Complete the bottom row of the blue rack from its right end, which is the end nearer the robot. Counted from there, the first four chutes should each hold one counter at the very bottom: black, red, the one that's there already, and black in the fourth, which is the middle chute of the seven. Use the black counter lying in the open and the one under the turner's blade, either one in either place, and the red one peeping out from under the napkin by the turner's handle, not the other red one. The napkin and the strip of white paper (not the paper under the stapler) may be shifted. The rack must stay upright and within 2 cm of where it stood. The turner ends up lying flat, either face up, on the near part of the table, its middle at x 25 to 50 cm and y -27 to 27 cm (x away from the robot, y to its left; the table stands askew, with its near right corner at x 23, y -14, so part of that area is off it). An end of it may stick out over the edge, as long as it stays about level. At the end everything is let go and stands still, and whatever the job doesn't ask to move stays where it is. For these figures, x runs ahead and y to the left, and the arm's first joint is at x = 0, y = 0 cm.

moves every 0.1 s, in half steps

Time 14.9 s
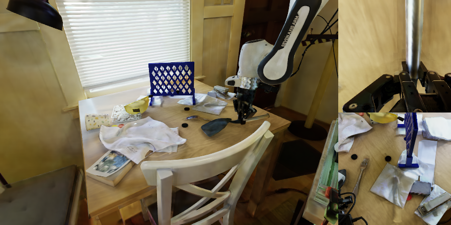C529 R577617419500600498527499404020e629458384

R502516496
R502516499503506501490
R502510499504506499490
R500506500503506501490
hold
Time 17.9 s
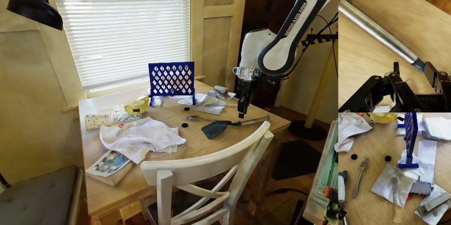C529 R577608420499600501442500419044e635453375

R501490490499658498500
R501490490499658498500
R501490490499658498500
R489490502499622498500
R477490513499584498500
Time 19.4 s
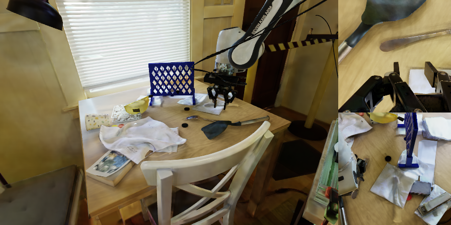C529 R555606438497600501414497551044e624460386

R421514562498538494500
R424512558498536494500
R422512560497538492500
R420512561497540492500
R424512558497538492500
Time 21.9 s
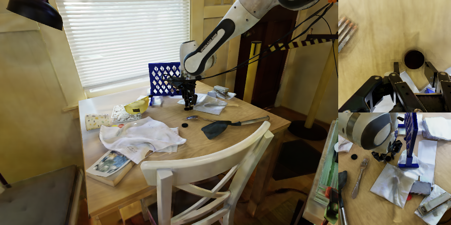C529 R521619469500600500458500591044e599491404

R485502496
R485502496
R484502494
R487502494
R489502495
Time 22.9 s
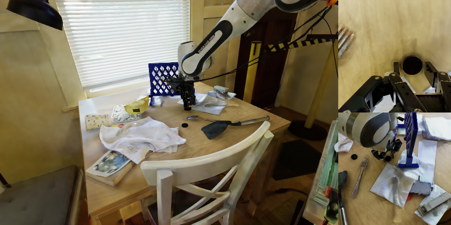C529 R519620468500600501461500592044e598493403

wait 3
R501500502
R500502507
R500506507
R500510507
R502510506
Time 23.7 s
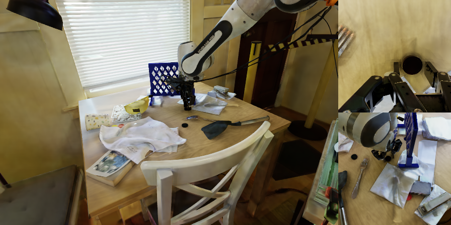C529 R519620468501600500461500592044e598493403

R501508504
R499506506
R499502506
R499502506
R501502504
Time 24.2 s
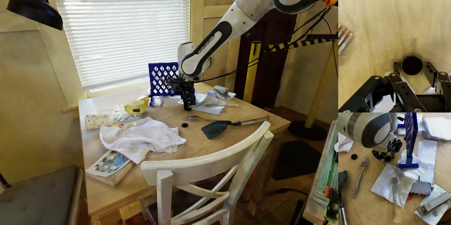C529 R519621469501600500461500592044e597494404

hold
hold
hold
hold
hold
R497500499498498501460
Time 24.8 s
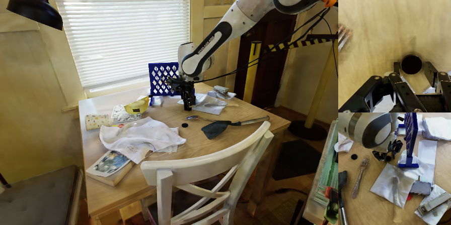C529 R519621469501600500461500592042e598494404

R497500499498498501460
R497500499498498501460
R499500498500500500470
R499500498500500500471
R499500498500500500471
R500500500500500500471
R502500499
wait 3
R502494499
R502486499
R500460500
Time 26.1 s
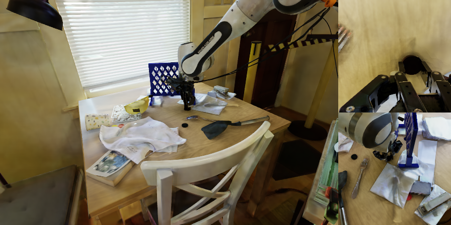C529 R519621469500600500460500592030e598494404

R500434500
R498412501508494494490
R500398500516490487490
R498398501526482478490
R499404506536478471490
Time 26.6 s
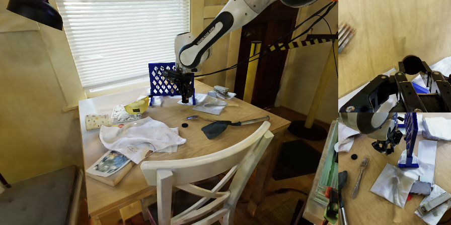C529 R516608470503600506454496589030e598489400

R498412511543478467490
R497418517547480466490
R497418521547480466490
R495416525548480468490
R495412528548480468490
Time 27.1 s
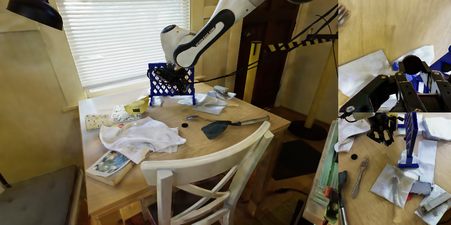C529 R512596472517593532438485577030e593487390

R495410528549480469490
R492408527549478469490
R491408526549478469490
R491408526550478471490
R489408527550478471490
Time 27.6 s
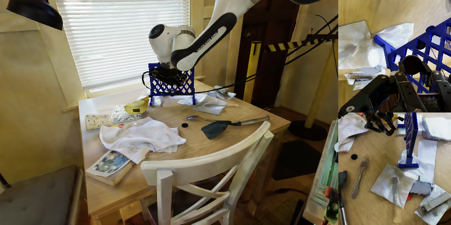C529 R509583475526577558423480561030e589487382

R486408526550478471490
R485408524550478471490
R482410527552478473490
R479410526552476473490
R479412526552476473490
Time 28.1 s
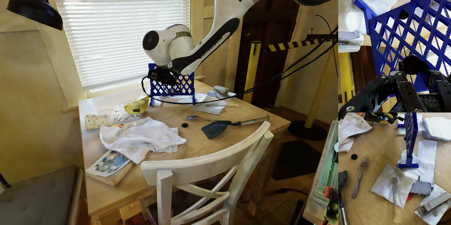C529 R505569478526554580411482542030e586487375

R480414523550476474490
R480414521550474474490
R481414518550474474490
R482412517550474474490
R481412515550474474490
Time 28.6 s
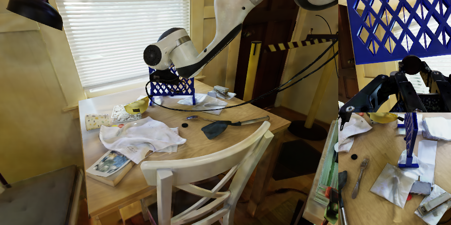C529 R501556482519527594403490523030e584488369

R483422521547474476490
R485432527543476478490
R492458539535480484490
R497478545525484488490
R497494545519488492490
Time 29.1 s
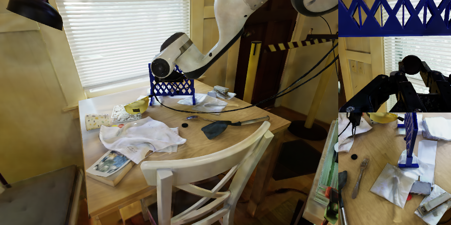C529 R500548488512506599401499512030e583489367

R493498536512488497490
R487502528510490501490
R484502523508490502490
R483502521508490502490
R483502521508490502490
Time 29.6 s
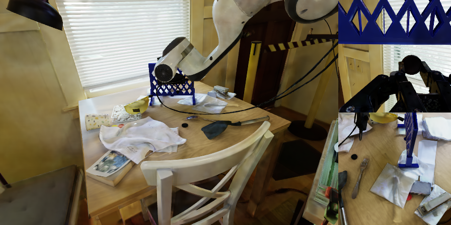C529 R501551492511503599401501511030e582492369

R483500521508490502490
R482502517507490503490
R481504515507490503490
R482500512507492503490
R482494509506492501490
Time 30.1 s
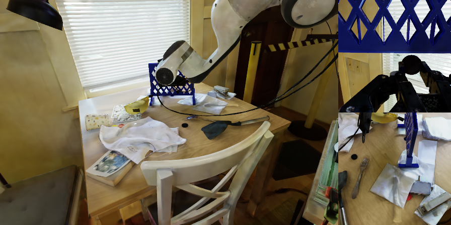C529 R501553494510502599401502510030e581494369

R482490509504492502490
R484488508504492502490
R484488508504492502490
R484488508504492502490
R487490506504492502490
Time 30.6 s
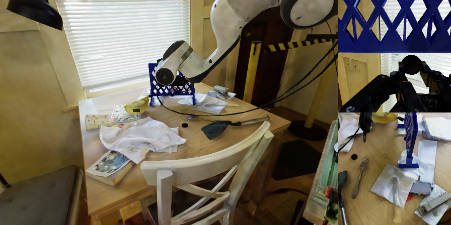C529 R500553494509501600400501509030e581494370

R492492506504494502490
R497496502
hold
hold
hold
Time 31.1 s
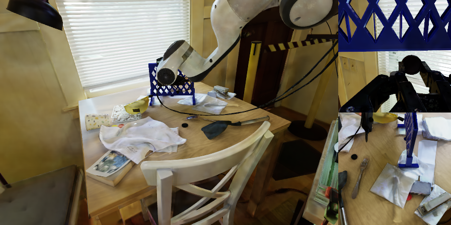C529 R499552495506500600400500506030e581495370

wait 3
R497504499
R494506502
R494508502
R494510502
R494510502
R494510502
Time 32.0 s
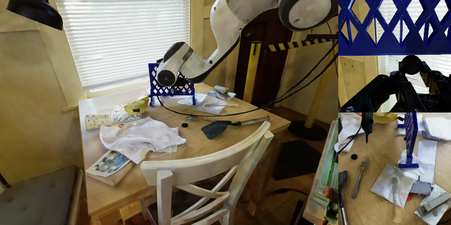C529 R499554495506500600400501506030e580495370

R494512502
R494512502
R494512502
R494514502
R494510502
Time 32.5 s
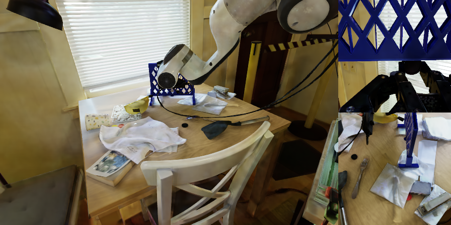C529 R499556495506500600400501506030e580496370

R494506502
R494502502
R494500502
R495500503
R498502504
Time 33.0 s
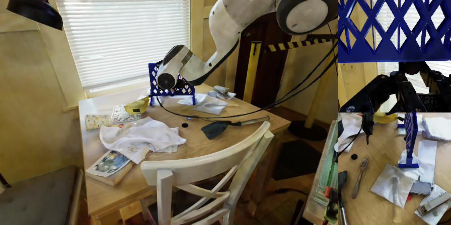C529 R498556495506499600400500506030e579497370

R499504503
R501504502
hold
hold
hold
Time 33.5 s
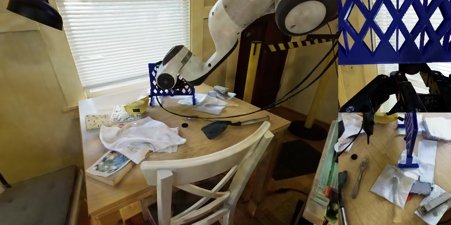C529 R498556495506500600400500506030e579498371

R503500498
R503500498
R503500498
R503498498499502498514
R503498498499502498514
R503498498499502498514
R502498499500502500507
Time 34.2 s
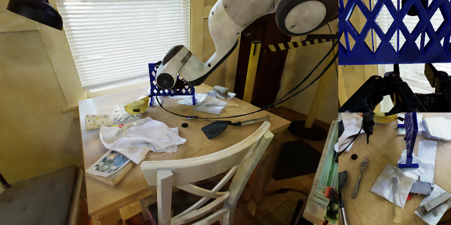C529 R498557495506500600400500506044e579498371

hold
hold
hold
hold
hold
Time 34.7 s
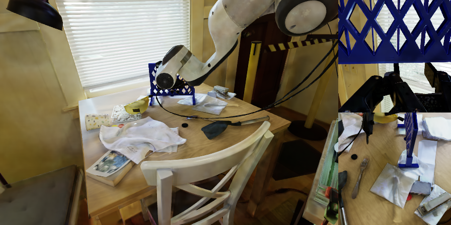C529 R498556495507500600400500507043e580497371

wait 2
R501498490496500501500
R500496478489502502500
R502494456480504506483
R507492435470506508483
R531508428460508512460
R558524428453510512470
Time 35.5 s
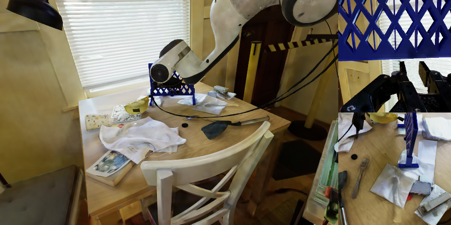C529 R498557488511514598401496512023e582493370

R559524448463506510474
R572536457461506510481
R578548462457504512491
R573548468462504511500
R578550469458504513500
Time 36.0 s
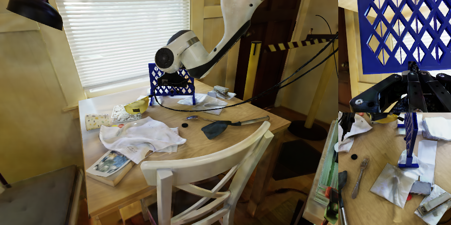C529 R508563482515535593402493519000e589482371

R583552469457504515500
R572544471462504511500
R579546474460504512500
R581550474457506515500
R571544477463504513500
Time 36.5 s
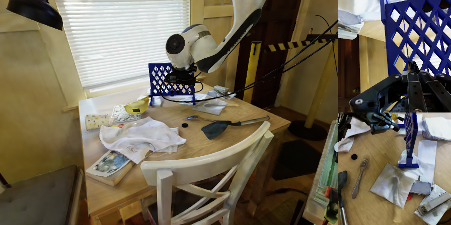C529 R520572480517555582404492526000e596475374

R577546478460504515500
R581548477458506516500
R571542477463504513500
R575544483461506514500
R578548484460506515500
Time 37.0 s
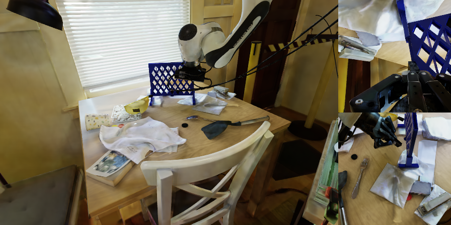C529 R530579480517571568406492532000e602470379

R568542483464506514500
R574544489464506514500
R577546489461506517500
R566540487467506515500
R572540495465506516500
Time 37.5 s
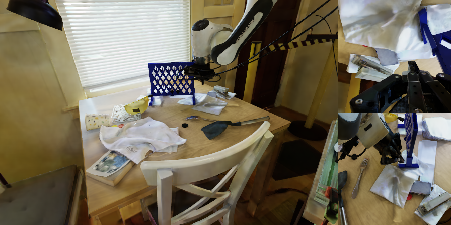C529 R544589482514587547408493539000e609468386

R575542498462508516500
R566538494467506515500
R570540504467506515500
R572542507467508515500
R564540505470508513500
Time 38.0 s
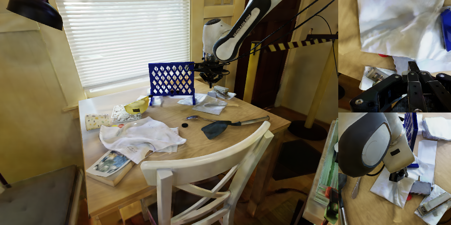C529 R556596484508596525411496545000e616469394

R566544516467508512500
R568550522466508511500
R562550524468508509500
R552558528474508508500
R539562522477508506500
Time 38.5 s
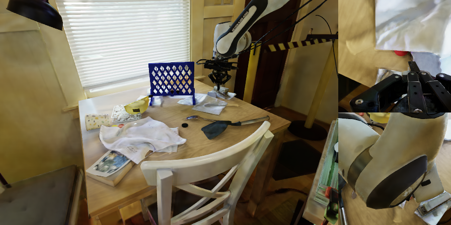C529 R568603489501600507413498549000e621471403

R527564515482506505500
R516550509487504502500
R508546504493504500500
R503540501
R502538499
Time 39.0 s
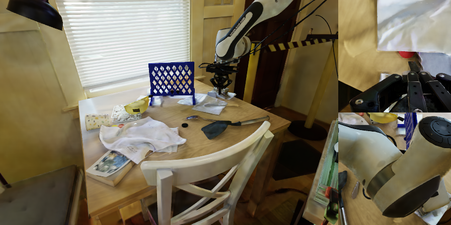C529 R570610490500600501413499550000e622476408

R503536501
R506534501
R505532504
R505530504
R504532507
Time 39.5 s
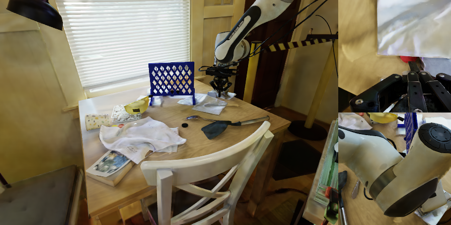C529 R570614490500600499413501550000e621478410

R504526507
R504522507
R504516507
R506514506
R505512504
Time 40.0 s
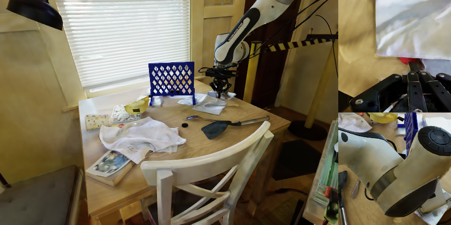C529 R569616490500600499413500550000e620479410

R507512503
R507508503
R506504501
hold
hold
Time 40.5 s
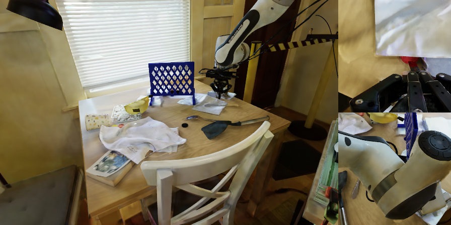C529 R570617491500600500414500551000e620480411

hold
hold
hold
hold
hold
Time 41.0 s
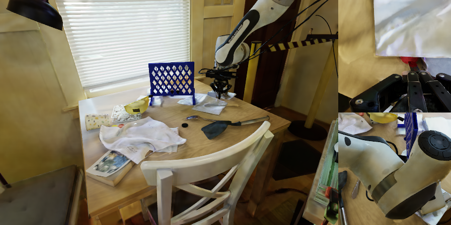C529 R570617491500600500414500552000e620480411

hold
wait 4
R500504500
R497510499
R497510499
R497514499
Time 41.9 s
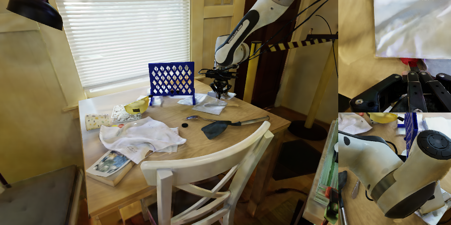C529 R570617490500600500414500551000e620480411

R500518500
R503520498
R504524495
R504522495
R501518497
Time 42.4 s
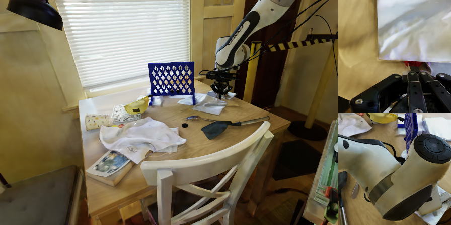C529 R571619489500600500414500551000e620480411

R500514500
R498512504
R498510504
R498510504
R498508504
R498508504
R498508504
R498508504
R498508504
R498508504
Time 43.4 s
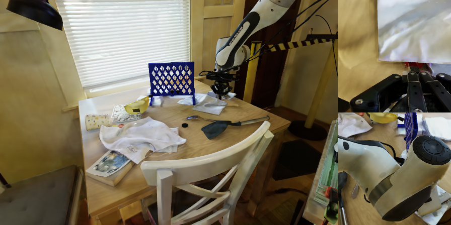C529 R571620489500600500414500551000e620480411

R499508503
R500508500
R500508500
R500508500
R506508501
R511508505
R517508508
R525508512
R533508517
R538508518
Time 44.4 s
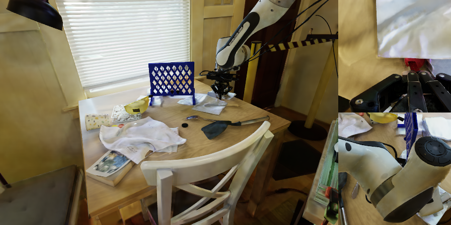C529 R572620491500600501415500552000e620480411

R540508517
R542508515
R538508513
R536508510
R528508505497494499500
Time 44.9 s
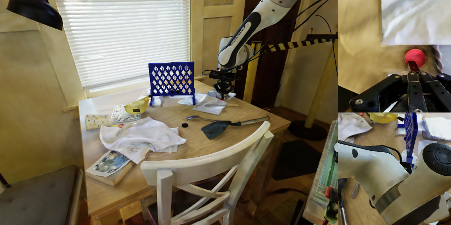C529 R576620493500600501415499553000e621481412

R523508502497494499500
R519508499497494499500
R516508499
R516500502
R513490506
R511484509
R509476511
R505478504496510501540
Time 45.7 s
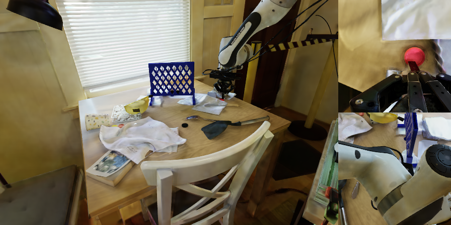C529 R577619495500600502415499553002e621481413

R501480494496526501540
R497482488496540501540
R493484483496548501530
R491484479496550501520
R490484478496552501511
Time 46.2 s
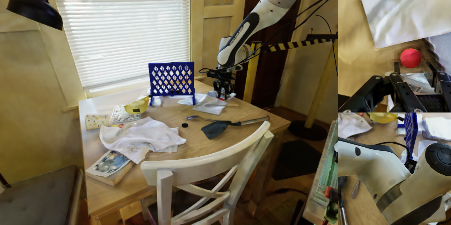C529 R576620495500600502431499572043e620481412

R494488480496540501500
R499490484496526501500
R503490486496514501500
R505488489496508501500
R503484491496506501500
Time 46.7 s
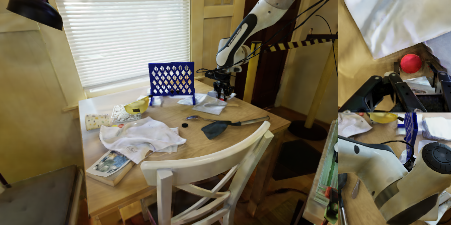C529 R575621493500600501441499581043e618482411

R502482492
R499480491
R499480491
R502480492
R502482492
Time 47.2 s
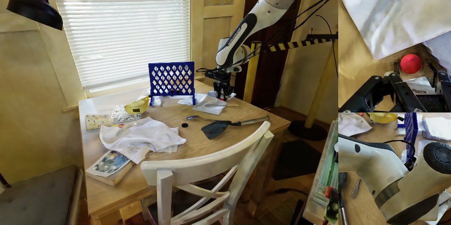C529 R575620493500600500443500582043e618481411

R503484493
R503488493
R504494495
R504498495
R504502495
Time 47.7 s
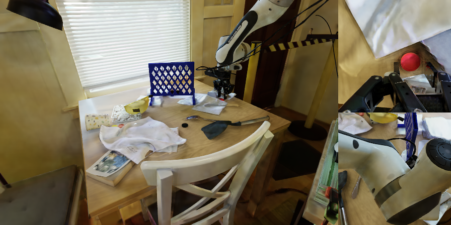C529 R575618493500600500443500582043e618480410

R504504495
R502502496
hold
hold
hold
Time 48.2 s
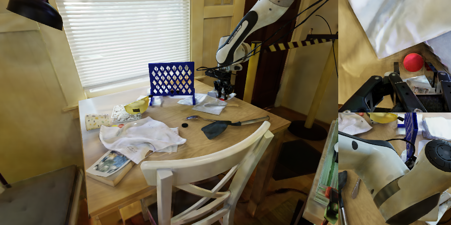C529 R575619492500600499443501582043e618480410

hold
hold
hold
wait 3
R496506505
R494510509
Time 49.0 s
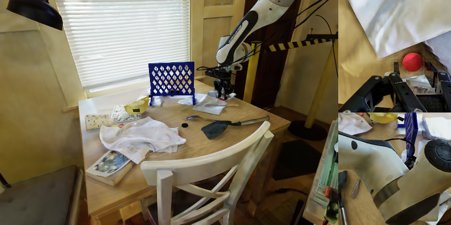C529 R575618492500600500443500582043e618480410

R492514513
R492514513
R492518510
R494522509
R494522509
R494520509
R494518509
R494516509
R494514509
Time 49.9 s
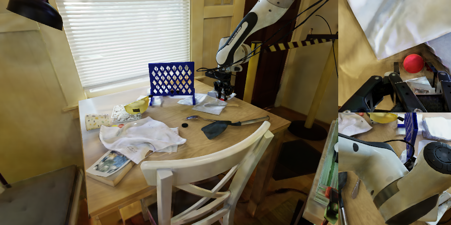C529 R575620492500600500443500582043e618481411

R494510509
R493506507
R496502505
hold
hold
